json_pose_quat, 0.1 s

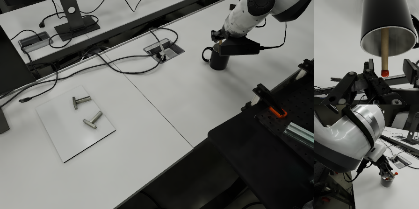R 539 -110 127, 55 -32 -77, 50 87 0, 49. Camera 19 502 634, 56 -30 -78, -51 -86 -4
{"arm": {"position": [0.539, -0.110, 0.127], "rotation": [0.330, 0.242, 0.908, -0.090], "gripper": 0.049}}

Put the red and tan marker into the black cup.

{"arm": {"position": [0.521, -0.102, 0.179], "rotation": [0.328, 0.245, 0.908, -0.092], "gripper": 0.071}}
